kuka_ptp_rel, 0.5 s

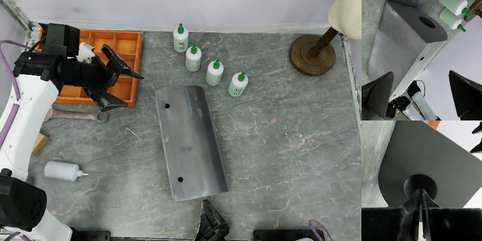R joints 106 92 12 37 67 -73, 104 -63 75, 80 53 -29, 0 48 88, 0. L joints -7 110 101 -60 34 -56, 403 137 209, 23 -60 -77, 60 -54 59, 84. Camera 116 2 866, 29 0 -96, -1 -100 0

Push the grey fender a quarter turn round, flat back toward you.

R: PTP_REL {A1 -7.80, A2 1.33, A3 3.06, A4 -1.17, A5 0.12, A6 -0.29}
L: PTP_REL {A1 -0.80, A2 13.59, A3 12.38, A4 2.92, A5 16.62, A6 7.45}
L: GRIP(84.5)
